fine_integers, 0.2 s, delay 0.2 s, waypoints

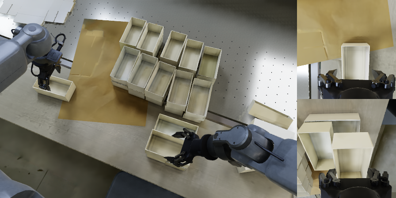R 331 20 155, -3 61 -79, -100 -4 0, 77. L 427 561 83, 1 12 -99, -100 -9 -2, 89. Camera 115 7 967, 39 16 -90, 38 -92 0
33051,2023,15491,-18860,18137,6422,7685,42683,56112,8297,-22471,20549,1193,8904

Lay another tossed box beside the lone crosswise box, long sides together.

33052,2079,15393,-18831,18182,6495,7326,42519,56160,7988,-22542,20518,1331,8939
